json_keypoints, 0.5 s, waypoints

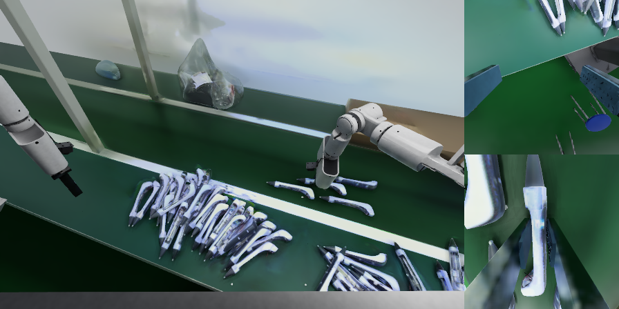R 573 -330 22, 14 -5 -99, 95 -27 15, 15. L 411 430 237, -6 -3 -100, -63 -78 6, 94. Base. Camera 59 -1 709, 69 -1 -72, 0 -100 1
{"right": {"points": [555.8, -324.5, 140.3, 555.7, -325.5, 19.0, 589.4, -335.0, 24.2]}, "left": {"points": [417.4, 433.0, 356.7, 375.0, 385.4, 240.1, 446.5, 473.9, 233.7]}, "base": [0.0, 0.0, 0.000]}

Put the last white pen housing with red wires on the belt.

{"right": {"points": [556.6, -324.2, 136.4, 549.5, -323.7, 14.0, 597.5, -337.1, 21.5]}, "left": {"points": [417.3, 433.4, 356.9, 375.0, 385.9, 240.3, 446.5, 474.4, 234.0]}, "base": [-0.5, -0.1, -0.001]}
